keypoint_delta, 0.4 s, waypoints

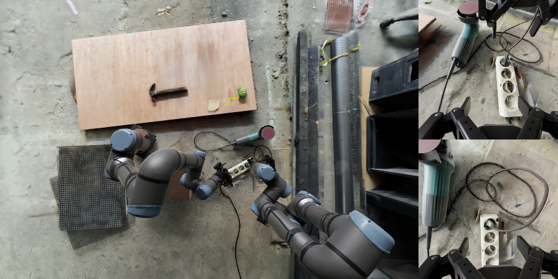R 266 1202 -126, 0 100 0, 49 0 -87, 88. L 112 1218 -153, 49 83 27, 47 1 -88, 87. Camera 1331, -1 100 4, 100 1 0

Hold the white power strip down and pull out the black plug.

R500500496500499500499500500 L518536450515488504507490511
